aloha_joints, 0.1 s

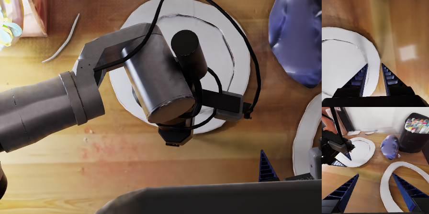R joints 47 -22 14 -142 -7 29 -88, 245 -218 107, 81 13 -57, 17 -99 1, 103. L joints -61 21 -66 -80 61 72 122, 316 -50 17, -6 -25 -97, -98 19 1, 44. Camera 135 8 876, 24 -1 -97, -6 -100 0
[-1.060, 0.364, -1.154, -1.397, 1.062, 1.257, 2.129, 0.42, 0.827, -0.380, 0.243, -2.483, -0.116, 0.513, -1.536, 1.00]

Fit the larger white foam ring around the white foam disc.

[-1.059, 0.364, -1.154, -1.397, 1.061, 1.257, 2.129, 0.42, 0.827, -0.380, 0.243, -2.483, -0.116, 0.513, -1.536, 1.00]
